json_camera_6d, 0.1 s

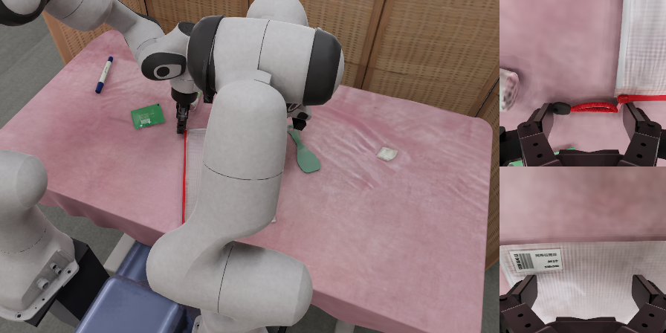R 13 -74 1208, -43 57 70, 6 79 -60, 85. L -210 -137 1263, -21 61 77, 7 79 -61, 63. Camera 943, 0 -60 -80
{"right": {"position": [0.013, -0.074, 1.208], "rotation": [0.903, 0.214, 0.373, 0.062, 0.794, -0.604], "gripper": 0.085}, "left": {"position": [-0.210, -0.137, 1.263], "rotation": [0.976, 0.076, 0.206, 0.067, 0.790, -0.609], "gripper": 0.063}}

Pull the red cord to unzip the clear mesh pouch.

{"right": {"position": [0.014, -0.072, 1.213], "rotation": [0.904, 0.213, 0.372, 0.062, 0.794, -0.605], "gripper": 0.085}, "left": {"position": [-0.211, -0.137, 1.263], "rotation": [0.975, 0.077, 0.207, 0.067, 0.790, -0.609], "gripper": 0.051}}
